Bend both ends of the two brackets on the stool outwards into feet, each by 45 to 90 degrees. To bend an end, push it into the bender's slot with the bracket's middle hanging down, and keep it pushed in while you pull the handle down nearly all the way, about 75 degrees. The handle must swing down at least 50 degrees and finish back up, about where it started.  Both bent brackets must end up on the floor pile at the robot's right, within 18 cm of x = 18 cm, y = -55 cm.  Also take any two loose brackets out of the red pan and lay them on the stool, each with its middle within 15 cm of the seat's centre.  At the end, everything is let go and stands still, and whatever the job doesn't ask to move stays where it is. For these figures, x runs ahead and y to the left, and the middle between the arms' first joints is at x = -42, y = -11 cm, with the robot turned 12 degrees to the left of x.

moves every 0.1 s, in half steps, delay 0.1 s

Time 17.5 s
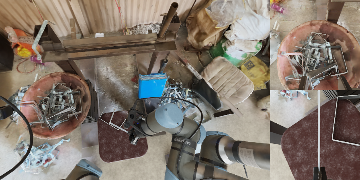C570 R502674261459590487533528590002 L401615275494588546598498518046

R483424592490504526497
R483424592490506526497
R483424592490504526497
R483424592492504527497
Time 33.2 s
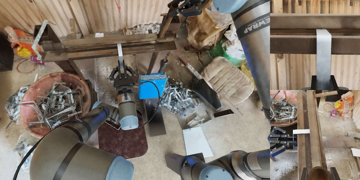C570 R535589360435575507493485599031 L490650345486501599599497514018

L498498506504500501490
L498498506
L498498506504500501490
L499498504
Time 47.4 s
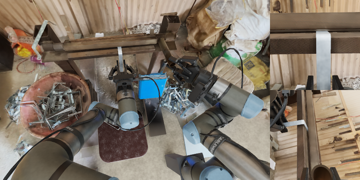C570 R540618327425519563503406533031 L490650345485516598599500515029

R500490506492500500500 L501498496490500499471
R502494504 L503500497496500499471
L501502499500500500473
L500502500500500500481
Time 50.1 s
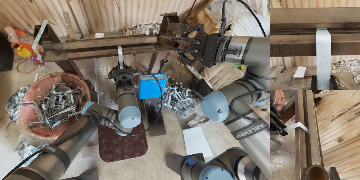C570 R539602337427549548498429570031 L490648341486534593599500515018

R497474524480500496500 L502486491484500497490
R497476524479502497500 L504488490484500497490
R498484517489500498500 L502490494491500498490
R498486517489500498500 L501490493491500498490
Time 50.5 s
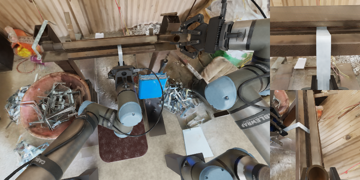C570 R538599340429556542496438578031 L490646340486542590599500516018

R498484520486500498500 L502488494489500498490
R497478527479500497500 L501486490481500497490
R497480527480500498500 L502484491481500497490
R498486517489500498500 L501488496489500498490
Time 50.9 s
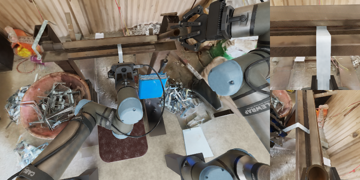C570 R538596344429561535495446584031 L491645338487550585599500516018

R498488517489502498500 L501488496489500498490
R498486520486500498500 L501488493486500498490
R496482529480500498500 L501482490481500497490
R496484529481500497500 L502482491483500498490
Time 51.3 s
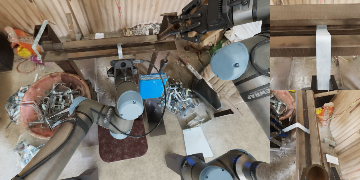C570 R537594347430566529495455589031 L491643337487558580599500516018

R498488520489500498500 L501488496489500498490
R498490517489500498500 L502490494490500496490
R498492517489500498500 L501490493490500496490
R497490521486500498500 L502486491487500497490
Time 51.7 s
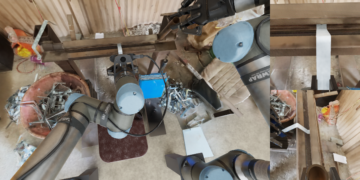C570 R537592351432569523494463593031 L491641336488565575599500516018

R498492520489500498500 L501486493487500499490
R498492520489500498500 L500488494489500498490
R498492517490500499500 L500488494490500499490
R498494514493500499500 L501492496493500499490
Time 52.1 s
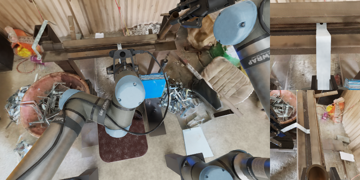C570 R536590354433572517493471596031 L491639334489571570599500516018

R499496513493500499500 L501492496496500499490
R499496513493500499500 L502494494496502499490
R499496513493500499500 L502492494494502498490
R501498511494500500500 L501492496
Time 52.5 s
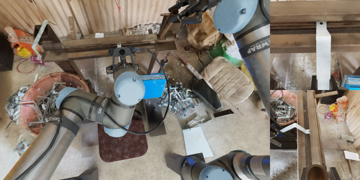C570 R536590356433573513493476597031 L492638333489573567599500515018

R499498510496500499500 L501492496496500499490
R499498510496500499500 L501494496
R499498510496500499500 L501494496496500499490
R499498510496500499500 L501496496
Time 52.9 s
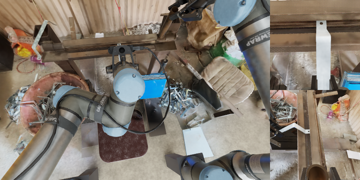C570 R536589358433574511493479598031 L492637332490575565599500515018

R500498508 L501496496496500499490
R499498507496500499500 L500496497
R500498506 L501496499
R502498507 L501494499499500499490
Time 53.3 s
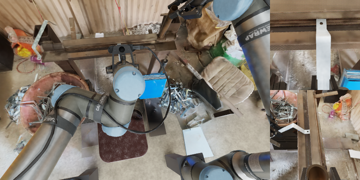C570 R535589359434574509493482598031 L492636331490577563599500515018

R502498507497502500500 L503494497
R500498508 L501494496496500499490
R499498507496500499500 L500496497
R499498507 L501496499
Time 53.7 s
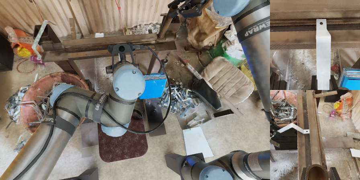C570 R535589360434575508493484599031 L492636331490578562599500515018

R499498507497500500500 L501496499499500499490
R499498507497500500500 L500496497
R500500506 L500496497
hold
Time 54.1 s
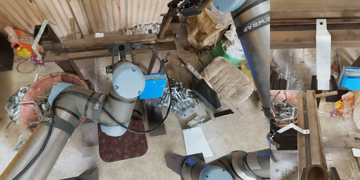C570 R535588361434575506493486599031 L492635331491578561599500515018

hold
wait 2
L502494494
L502488489
L504474480
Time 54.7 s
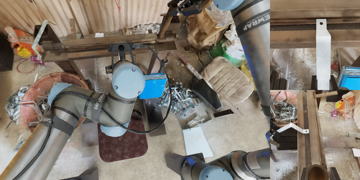C570 R535588361434575506493486599031 L492635330491579561599500515018

L504464474
L507452468
L506448466
L504466477495536527490
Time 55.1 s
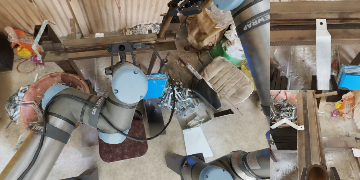C570 R535588361434575506493486599031 L493628325491579561599500516018

L502486491491572556490
L501500501487596574490
L501500501487596574490
L501500501487596574490
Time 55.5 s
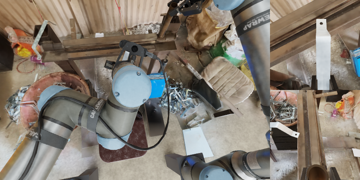C570 R535588361434575506493486599031 L493625323491579561591532472018

L501502501489596576490
L501502501490596574490
L501504499489596573490
L501504499487596574490
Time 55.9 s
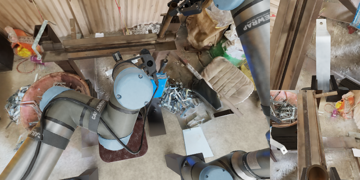C570 R535588361434575506493486599031 L493625323490579561535560428018

L500502500487596574490
L500502500487596574490
L501502501489596573490
L500500500489596573490
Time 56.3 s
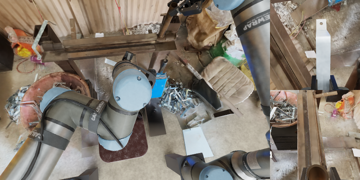C570 R535588361434575506493486599031 L493625323490579560459552425018

L500500500489596573490
L500500500487596574490
L500502500487596574490
L500502500493560547490
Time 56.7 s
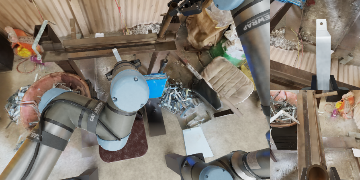C570 R535588361434575506493486599031 L493625323490579560407514466018

L500500500497526519490
hold
hold
hold
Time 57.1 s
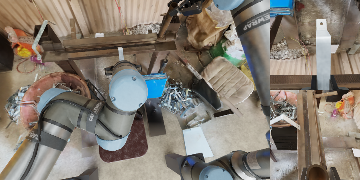C570 R535588361434575506493486599031 L493625323491579560401500485018

hold
L499508501507500501490
L500516503514500502490
L500522503521500503490
L500520503520500502490
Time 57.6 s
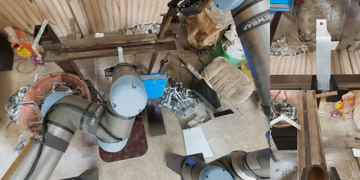C570 R535588361434575506493486599031 L493626323490576565401500485018

L500522503519500503490
L502522504519502503490
L502524504519502503490
L500522506519502503490
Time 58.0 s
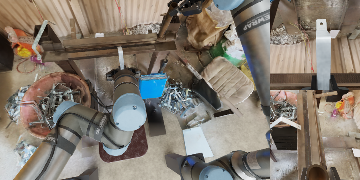C570 R535588361434575506493486599031 L493630324489566574401500485018

L502522504519500503490
L502522504519500503490
L500524503519500503490
L500524503517502502490
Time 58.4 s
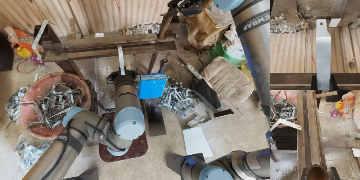C570 R535588361434575506493486599031 L493633325488556582401501485018

L500522506517502502490
L500520508517500502490
L498522511517500505490
L500518508513500503490
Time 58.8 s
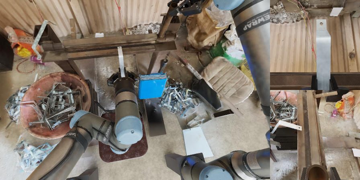C570 R535588361434575506493486599031 L493637326488546588401501486018

L500518508511500502490
L500518508514500502490
L499522510516500503490
L499518507513500503490
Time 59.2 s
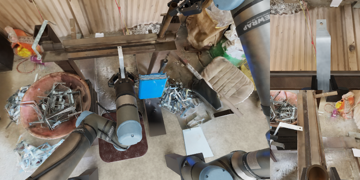C570 R535588361434575506493486599031 L492639328487538592401501486018

L500518508511500502490
L499518510514500502490
L501522511516500503490
L499518507513500503490
